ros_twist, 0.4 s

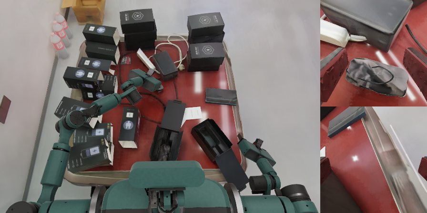R 332 -402 86, 80 3 -60, -30 -84 -45, 86. L 701 35 94, 61 -44 -66, -59 -81 0, 52. Camera -38 11 1183, 46 0 -89, -2 -100 -1

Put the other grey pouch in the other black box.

right_twist: {linear: {x: 0.000, y: 0.000, z: 0.000}, angular: {x: 0.00, y: 0.00, z: 0.00}}
right_gripper: {position: 0.086}
left_twist: {linear: {x: -0.003, y: -0.004, z: -0.059}, angular: {x: 0.01, y: -0.01, z: 0.00}}
left_gripper: {position: 0.041}
